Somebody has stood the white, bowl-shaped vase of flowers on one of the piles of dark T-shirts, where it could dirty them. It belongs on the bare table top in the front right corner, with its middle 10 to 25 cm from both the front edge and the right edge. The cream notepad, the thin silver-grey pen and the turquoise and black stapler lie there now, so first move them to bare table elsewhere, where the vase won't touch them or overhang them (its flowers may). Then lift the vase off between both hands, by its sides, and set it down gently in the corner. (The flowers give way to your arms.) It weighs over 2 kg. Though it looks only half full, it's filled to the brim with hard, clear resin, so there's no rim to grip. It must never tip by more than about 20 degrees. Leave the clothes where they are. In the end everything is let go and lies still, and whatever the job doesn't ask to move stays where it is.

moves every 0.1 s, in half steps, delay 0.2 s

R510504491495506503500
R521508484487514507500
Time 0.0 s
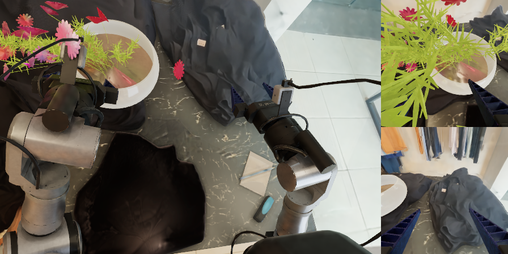C562 R588659359472527592596499529103e620680250 L480660346501558581600499499103e473668252

R533510477482520509491e516490514
R540510471478524512491e526486520
R535512468478524510489
R531510467478522510493
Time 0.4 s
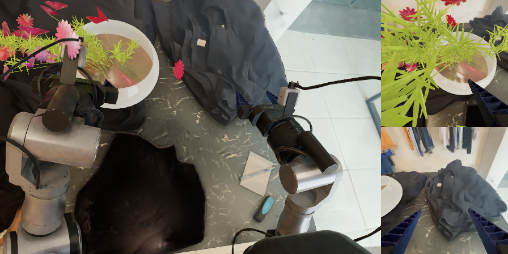C562 R595662354483538591599510514096e621679252 L480660346501558581600499499103e473668252

R531510467476524512491e512482530
R536510470477526514493e521478532
R529512468478524510491
R526512466478524510494
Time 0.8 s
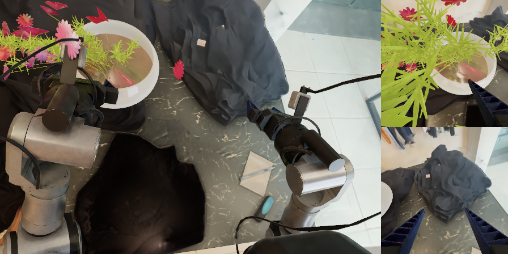C562 R602665346496553584598520493084e626674257 L480660346501558581600499499103e473668252

R525510469478524512491e673384532
R532520463473524507493e653370526
R533522460471526507491e603382521
R530516465475524506493
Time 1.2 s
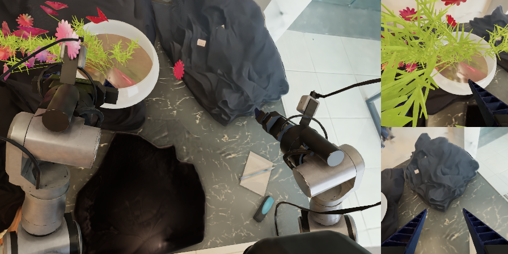C562 R606668339503568574592527471073e643660263 L480660346501558581600499499103e473668252

R522516465476524510491
R520516466476524510494e531434507
R518516466476524510491e526440506
R516516465476524510493
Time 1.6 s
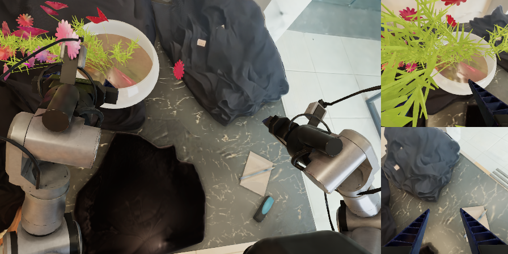C562 R611671331510581558582527449062e655643266 L480660346501558581600499499103e473668252

R514518465476524510491
R511518464476526510493e513462501
R511516464476526510491e512464499
R509516465476524510494
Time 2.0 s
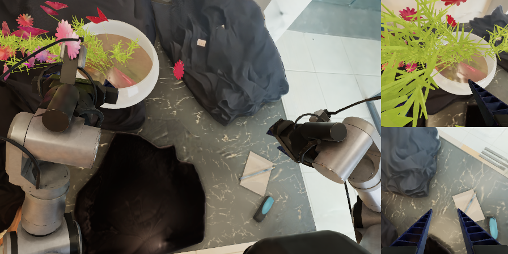C562 R614675323511591540568522430051e658635267 L480660346501558581600499499103e473668252

R507516463474524513491
R503516462474526513493e509478496
R504512468478524510491e511474493
R503514472482518509494
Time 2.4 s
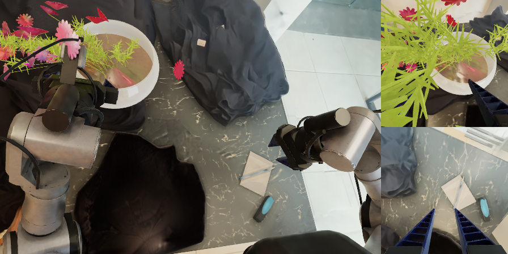C562 R615678315508598521552514416040e660631266 L480660346501558581600499499103e473668252

R500512477486516508500
R501506487491510504500
R500502492495506503494e511466493
R499504488493508504494e513456493
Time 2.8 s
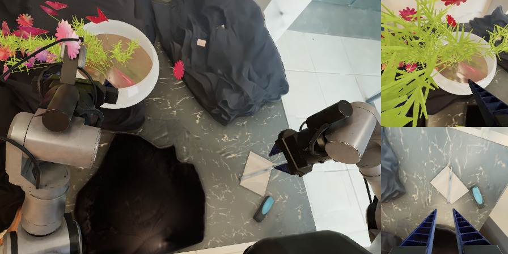C562 R615680311505599509542506410035e661627265 L480660346501558581600499499103e473668252

R504508484490510502500
R500508485490510502500
R500506485490510502500
R498506486491506504500e507468494
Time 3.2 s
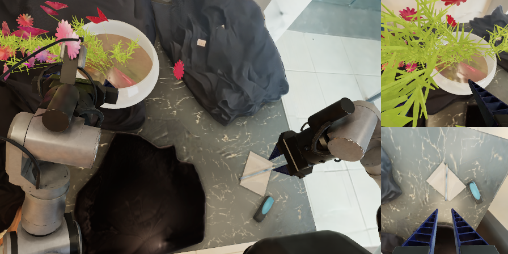C562 R615681308502600504536503407029e663623264 L480660346501558581600499499103e473668252

R500506494e507468494
R506502500
R501502498
hold
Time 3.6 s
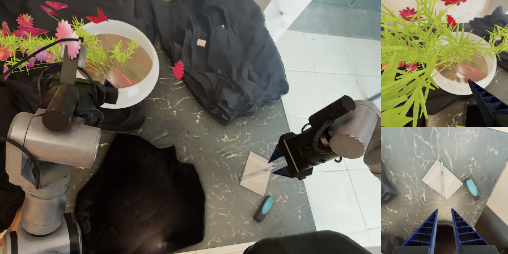C562 R614681307500600500533500406029e664620264 L480660346501558581600499499103e473668252

hold
R504524501
R510546506
R514562505
R514568507e503512495
R512556505e501508498
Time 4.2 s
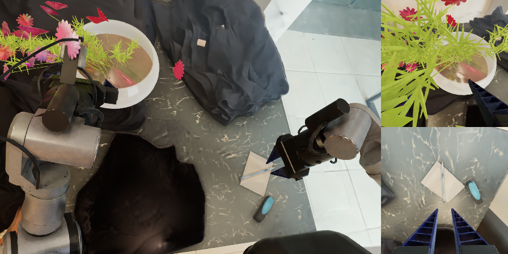C562 R616689308500600500534500406029e664622263 L480660346501558581600499499103e473668252

R514556505
R510566506
R508554500
R506546499
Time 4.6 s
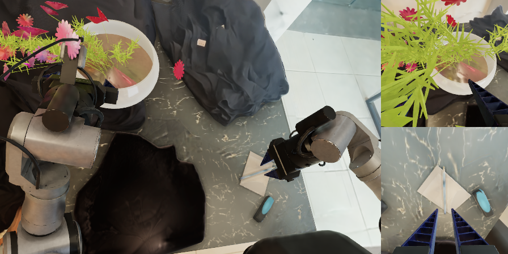C562 R618702309500600500534500406029e664626262 L480660346501558581600499499103e473668252

R502550501
R501540498
R501522498
R500510500501502498471
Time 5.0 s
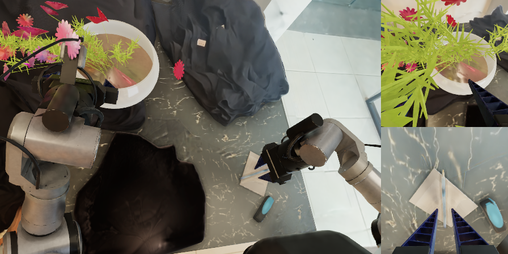C562 R618711309500600500534500406029e663630262 L480660346501558581600499499103e473668252

R500504500500500498471
R500502498500498500486
hold
hold
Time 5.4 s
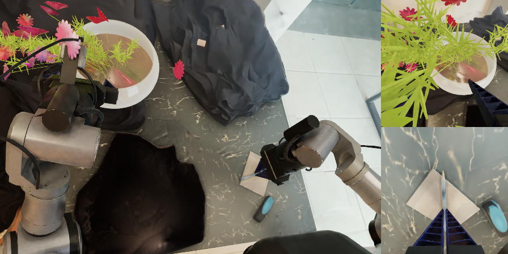C562 R618712310501600500533500406006e663631262 L480660346501558581600499499103e473668252

hold
R501486498
R501470498
R499442504
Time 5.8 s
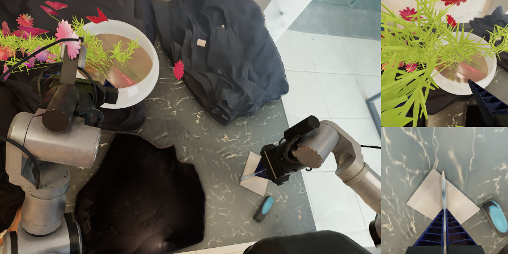C562 R619712309501600499533499406006e663630262 L480660346501558581600499499103e473668252

R497422511
R497448511
R498480509
R499494504
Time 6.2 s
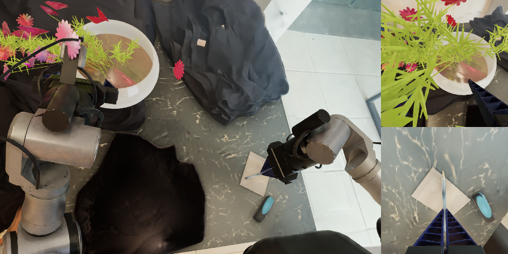C562 R619701309501600499533499406006e664626262 L480660346501558581600499499103e473668252

R499494504
R499494504
R499494504
R499496504
R499496502
hold
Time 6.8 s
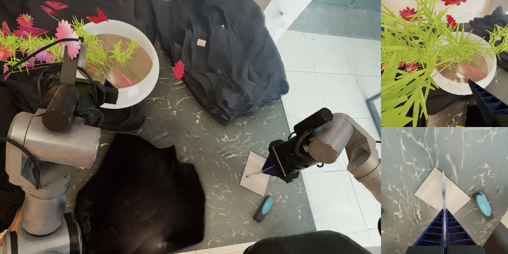C562 R619701309501600500533500406005e664625262 L480660346501558581600499499103e473668252

hold
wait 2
R491500521500504500496
R482502542500508500496
R475506556500508500496
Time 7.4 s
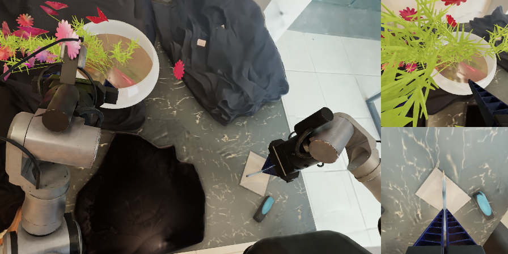C562 R618700311500600500532500405005e662626264 L480660346501558581600499499103e473668252

R474508560498508499496
R480506551498508499496
R480506551500508498496
R478506557500510498496
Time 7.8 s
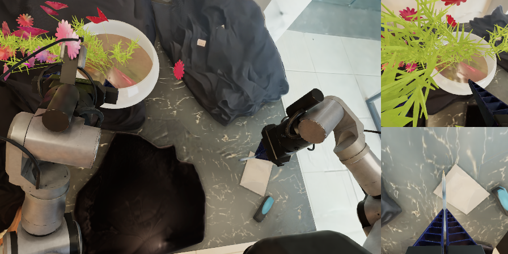C562 R612700323500600500527500404005e654630273 L480660346501558581600499499103e473668252

R478506549498508500496
R482514550498508499496e453494535
R482522550500508498496e449494536
R483520546500506498496
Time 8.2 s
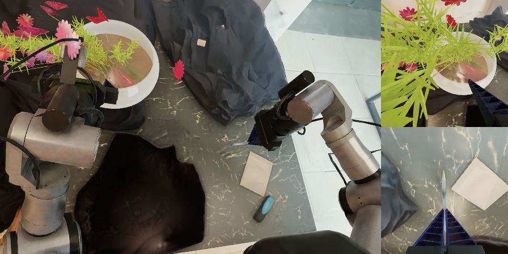C562 R607701335500600500521500402005e645632280 L480660346501558581600499499103e473668252

R496514524
R500520508
R501532506
R500534502500502498496
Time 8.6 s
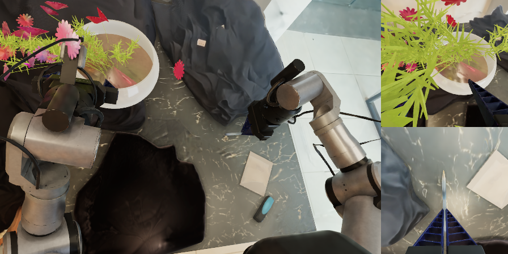C562 R604704341500600500518500402005e637632284 L480660346501558581600499499103e473668252

R502530501
R502526501
R502522500
R504520499
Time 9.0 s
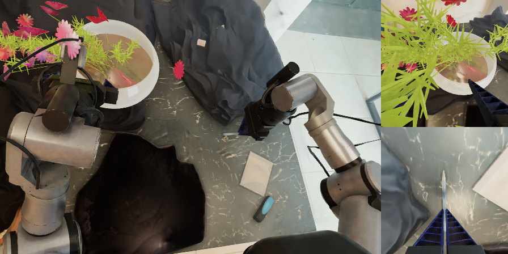C562 R603709342500600501517501401006e636633285 L480660346501558581600499499103e473668252

R504520499
R504520499
R504516499498500499519
R503512497498500499519
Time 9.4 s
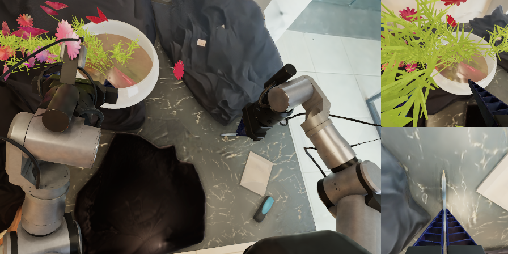C562 R603712343500600501517501401006e635635285 L480660346501558581600499499103e473668252

R503508497500500498513
R503506497
R503506497
R505506497
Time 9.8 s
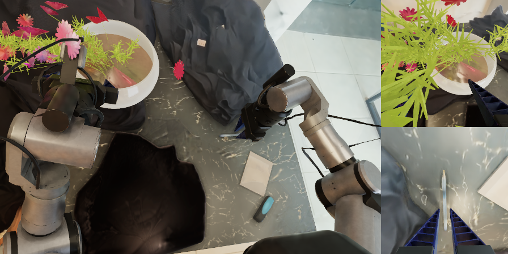C562 R603712343499600500517500401023e634635285 L480660346501558581600499499103e473668252

R505506497
R504504499
hold
hold
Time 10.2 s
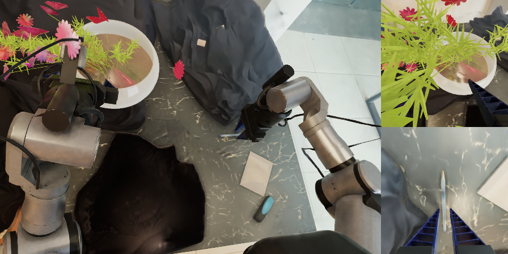C562 R604713343500600500517500401023e634635285 L480660346501558581600499499103e473668252

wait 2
R500472500
R500446500
R504428474500492502500
R507424449500482502500
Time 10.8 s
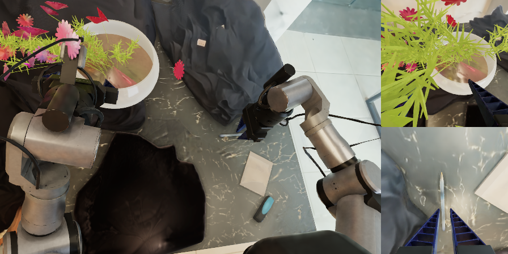C562 R605708342502600499517499401023e637633284 L480660346501558581600499499103e473668252

R515456436502478501509
R512486433500476502509
R515498430498476500505
R505494462500486502500
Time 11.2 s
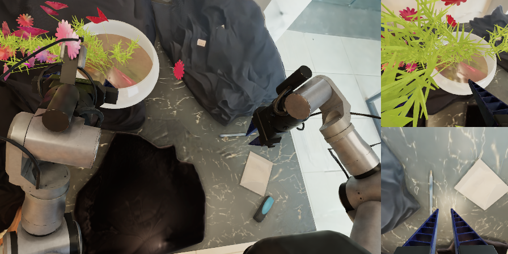C562 R608699329501600499531499405031e647629279 L480660346501558581600499499103e473668252

R506496461502488501506
R510494444502480501506e542474464
R515496432500478502500e545470459
R509500456498486500500
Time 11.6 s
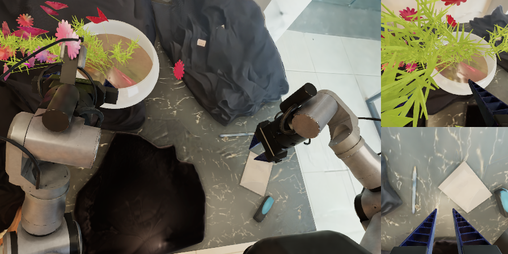C562 R610699319501600501543500410036e655627273 L480660346501558581600499499103e473668252

R509500454498486500505
R512496441500480500505
R515496432500478500500
R506496459500486502500
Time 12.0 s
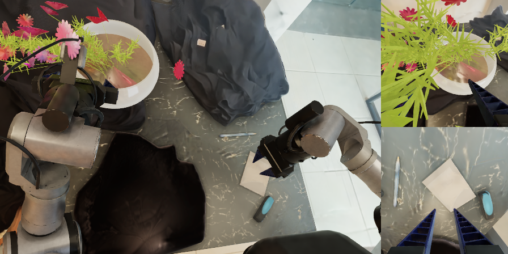C562 R614699307501600499554499416041e662622266 L480660346501558581600499499103e473668252

R508496461500486502506
R513496445502480501506
R515496438500480500500
R505496457500486500500
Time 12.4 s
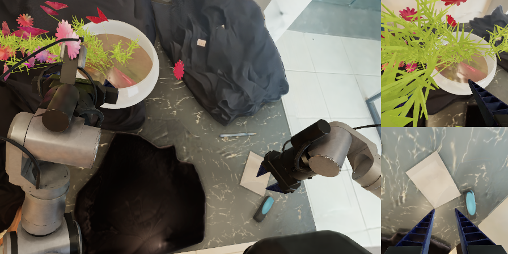C562 R617699297501600500564499423046e667617259 L480660346501558581600499499103e473668252

R504496468502490501506
R507496469502488501506
R507496469500490500500
R504496476500492500500
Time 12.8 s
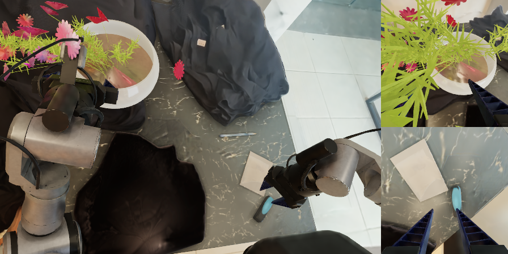C562 R619699288501600500571499430051e669610252 L480660346501558581600499499103e473668252

R504496483500492500500
R500496485500494502500
R501498487500496502500
R503498487500496500500
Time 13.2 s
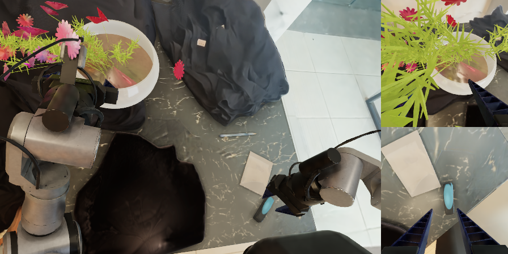C562 R620699283501600500575499434051e670606249 L480660346501558581600499499103e473668252

R501498487500494500500
R501498487
R500498492
R499498496
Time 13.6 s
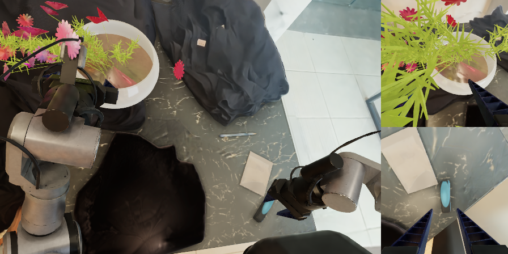C562 R621699281501600500577499436051e670604248 L480660346501558581600499499103e473668252

hold
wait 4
R501524504502498500500
R501550506502496500500
R501558496
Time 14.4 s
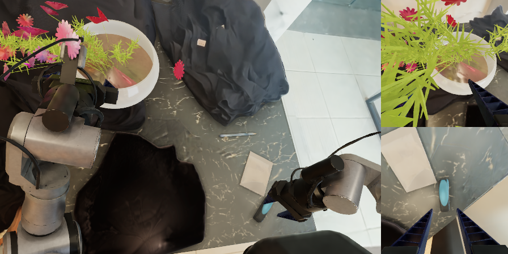C562 R621700281501600501578500437051e671605248 L480660346501558581600499499103e473668252

R503554495
R501532496498502500460
R501510496498502500460
R502502500500500500463
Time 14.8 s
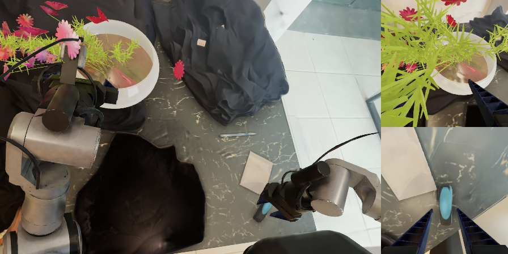C562 R621710281501600501578500438038e671611249 L480660346501558581600499499103e473668252

R502502500498500500476
R501502498498500500476
R502502500500500500476
R502486500
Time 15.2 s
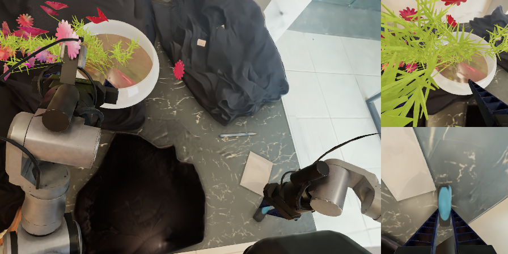C562 R621710281500600500578500438026e671611249 L480660346501558581600499499103e473668252

R501470498
R499444502
R498426507
R499454511
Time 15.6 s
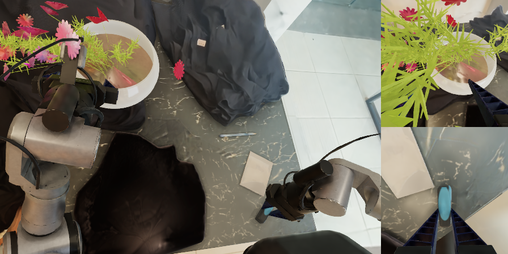C562 R621704279500600499578499437026e671607248 L480660346501558581600499499103e473668252

R498486509
R499496502
R499496502
R499498504
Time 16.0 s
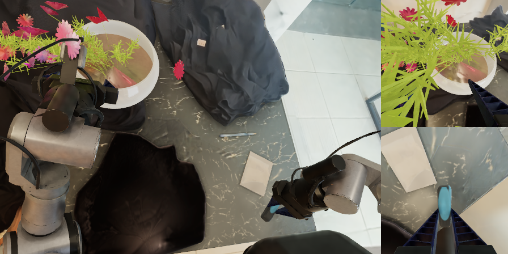C562 R621699280500600500578500438026e670603247 L480660346501558581600499499103e473668252

R497498503
R497498503
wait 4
R506500525500508500490
R512500553500514500490
R516498568500518500490
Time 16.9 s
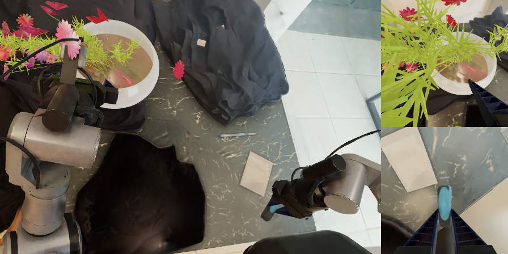C562 R621699282500600500577500436026e670604248 L480660346501558581600499499103e473668252

R516498570500518500490
R516500570502518500490
R514500571502518500490
R517500572500518500490
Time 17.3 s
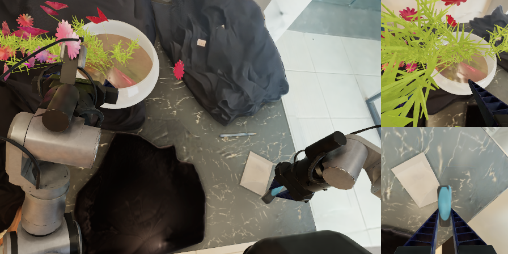C562 R624699296500600500568500427026e669611253 L480660346501558581600499499103e473668252

R517500568500518500490
R519502567500518500490
R519504567500518500490
R519504565500520498490
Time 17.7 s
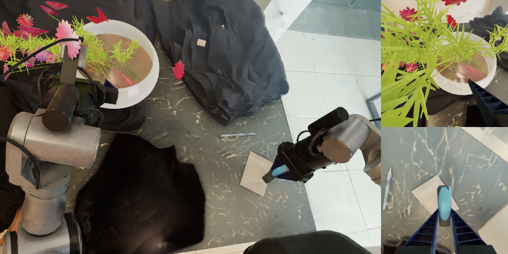C562 R627698311500600500558501419026e665618260 L480660346501558581600499499103e473668252

R518504563500518498490
R519504565498518499490
R521504565498518499490
R519508565500520500490
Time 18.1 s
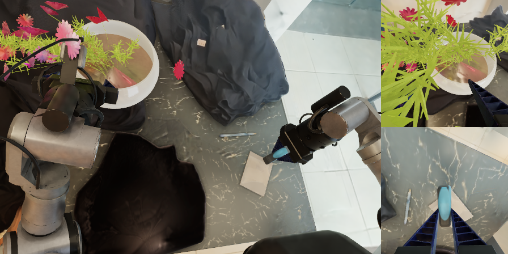C562 R630698326500600500547500412026e659623269 L480660346501558581600499499103e473668252

R520512563500520498490
R518512555498516499490
R513508534498510499490
R512522515500506498490
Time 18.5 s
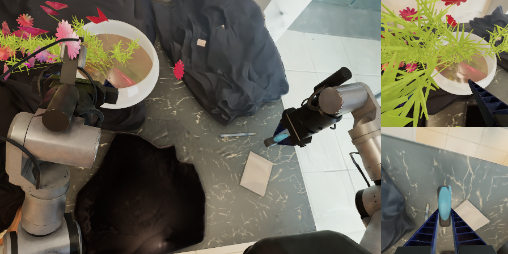C562 R633699339499600500536501407026e651626277 L480660346501558581600499499103e473668252

R510534508
R509536504498504499490
R507528504
R507522504
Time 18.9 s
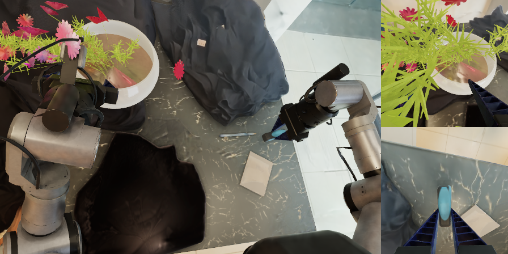C562 R634704342499600500532501405026e646628280 L480660346501558581600499499103e473668252

R507518502
R507518502
R507518502500502498490
R506518500
